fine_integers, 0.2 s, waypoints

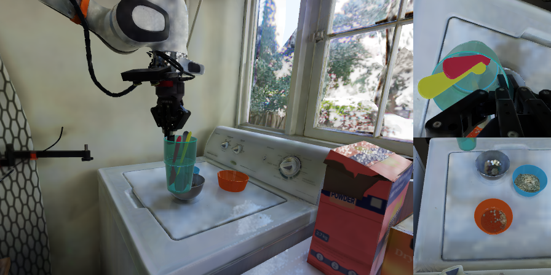R 486 28 219, 3 1 -100, -32 95 -1, 4. Camera 252 -489 326, 56 81 -17, 83 -56 6
48595,2780,21924,-5076,30656,-2,353

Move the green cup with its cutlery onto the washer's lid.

48613,2806,21950,-5027,30659,-2,0
